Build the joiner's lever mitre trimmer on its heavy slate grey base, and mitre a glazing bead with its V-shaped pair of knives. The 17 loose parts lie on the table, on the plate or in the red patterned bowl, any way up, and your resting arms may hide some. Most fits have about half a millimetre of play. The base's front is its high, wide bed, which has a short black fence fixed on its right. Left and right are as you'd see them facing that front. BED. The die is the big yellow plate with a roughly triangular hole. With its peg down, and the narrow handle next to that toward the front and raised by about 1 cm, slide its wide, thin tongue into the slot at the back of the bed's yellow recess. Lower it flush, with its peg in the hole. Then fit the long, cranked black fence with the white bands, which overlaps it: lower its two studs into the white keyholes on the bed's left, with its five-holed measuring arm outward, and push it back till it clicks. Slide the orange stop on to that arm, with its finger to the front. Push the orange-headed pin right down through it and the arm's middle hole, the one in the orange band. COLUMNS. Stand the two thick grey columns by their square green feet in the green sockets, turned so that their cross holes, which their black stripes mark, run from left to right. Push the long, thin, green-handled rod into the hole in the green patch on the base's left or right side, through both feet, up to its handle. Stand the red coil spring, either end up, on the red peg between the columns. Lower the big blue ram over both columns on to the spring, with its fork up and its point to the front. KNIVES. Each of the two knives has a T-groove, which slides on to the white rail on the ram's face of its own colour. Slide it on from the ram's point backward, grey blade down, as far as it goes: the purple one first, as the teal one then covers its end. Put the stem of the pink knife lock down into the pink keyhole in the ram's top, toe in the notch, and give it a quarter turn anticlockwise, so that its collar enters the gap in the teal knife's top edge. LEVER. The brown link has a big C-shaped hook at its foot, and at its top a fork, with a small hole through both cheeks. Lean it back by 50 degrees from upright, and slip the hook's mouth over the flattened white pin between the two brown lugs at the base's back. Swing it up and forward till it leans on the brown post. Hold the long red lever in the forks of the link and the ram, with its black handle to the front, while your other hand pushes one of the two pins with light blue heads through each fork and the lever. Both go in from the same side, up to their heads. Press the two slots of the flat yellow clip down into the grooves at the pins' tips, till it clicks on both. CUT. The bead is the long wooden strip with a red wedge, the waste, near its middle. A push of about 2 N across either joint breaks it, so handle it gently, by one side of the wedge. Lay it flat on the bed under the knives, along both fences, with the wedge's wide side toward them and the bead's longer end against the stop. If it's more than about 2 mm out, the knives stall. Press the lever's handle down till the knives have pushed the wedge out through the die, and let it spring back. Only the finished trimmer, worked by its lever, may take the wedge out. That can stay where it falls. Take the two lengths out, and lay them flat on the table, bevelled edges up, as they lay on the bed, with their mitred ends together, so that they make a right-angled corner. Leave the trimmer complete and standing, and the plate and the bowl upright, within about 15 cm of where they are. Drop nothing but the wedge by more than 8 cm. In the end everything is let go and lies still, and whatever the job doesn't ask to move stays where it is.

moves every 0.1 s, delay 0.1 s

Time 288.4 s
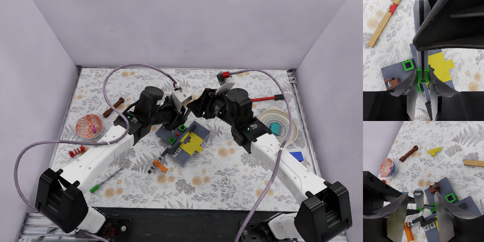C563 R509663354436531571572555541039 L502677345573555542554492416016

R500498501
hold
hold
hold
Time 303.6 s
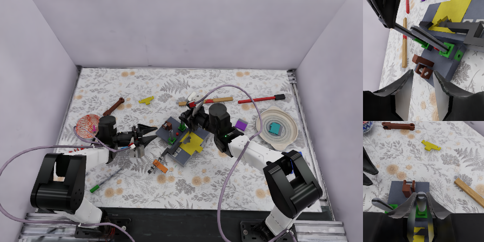C563 R498689356423526558560499580014 L475701341597517516499571430030

R502504497500504501490
R501505496499503501490
R500505495499503501490
R500506495
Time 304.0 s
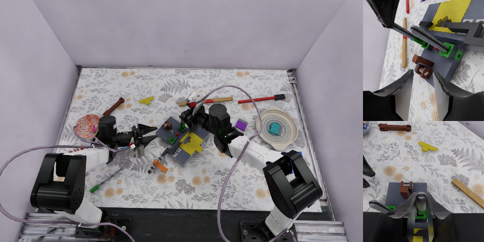C563 R498689357424525560562499579014 L475701341597517516499571430030

R500506494
R500506494
R500506494
R500506494
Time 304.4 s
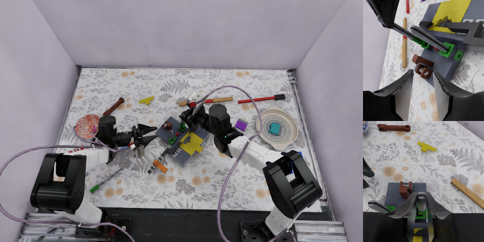C563 R499689357424525561562498578014 L475701341597517516499571430030

R500506494
R500506495
R500506495497500500490
R500506495497499499490
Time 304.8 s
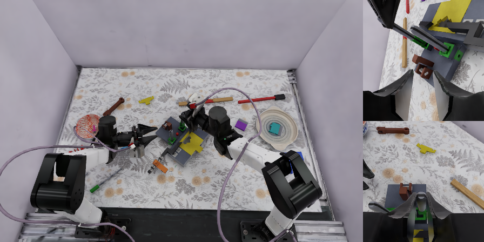C563 R498689357425522562564498577014 L475701341597517516499571430030

R500506495497499499490
R500506495497499499490
R500506496497499499490
R501506496497499499490
R501506497497499499490
R501505497497499499490
R501505497497499498490
R500505497
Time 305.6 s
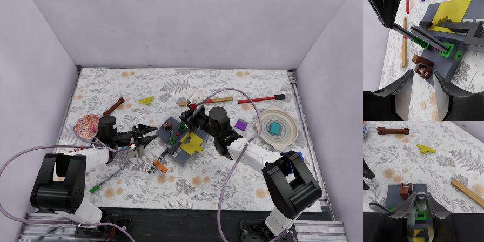C563 R498689357425522563564499577014 L475701341597517516499571430030

R500505498
R500505499
hold
hold
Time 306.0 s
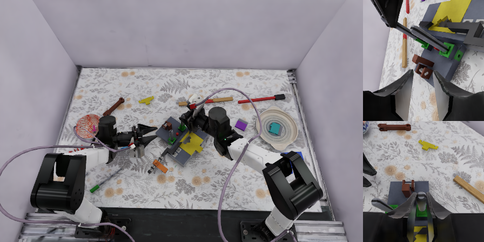C563 R498690356425525561563500577014 L475701341597517516499571430030

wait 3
R500503502
R500506502
R500509502
R500512502
R500514502
R500516502
R499513502
R499509502503500502490
R499508502503500503490
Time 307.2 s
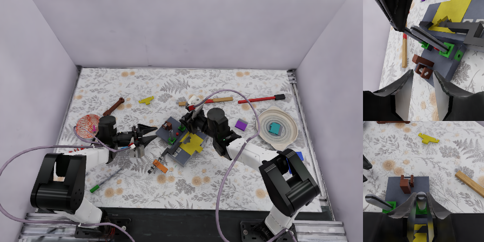C563 R499695356426528561563500578014 L475701341597517516499571430030

R499509502503500503490
R499511502502500502490
R500500500500500500490
R500500500
